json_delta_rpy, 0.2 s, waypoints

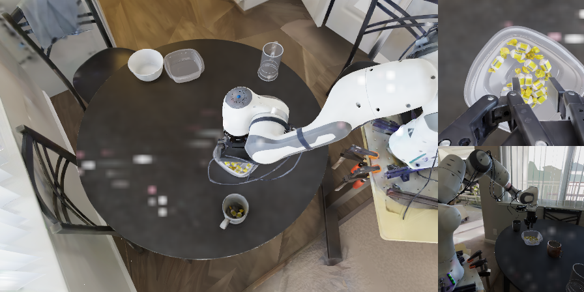R 654 103 123, -3 -1 -100, 100 -1 -3, 35. Camera 680 552 1053, 4 -46 -89, -100 -7 -1

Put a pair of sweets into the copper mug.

{"arm": {"position": {"x": -0.6, "y": -24.8, "z": -22.6}, "rotation": {"roll": 0.4, "pitch": -1.6, "yaw": 0.9}, "grip": 0.39}}
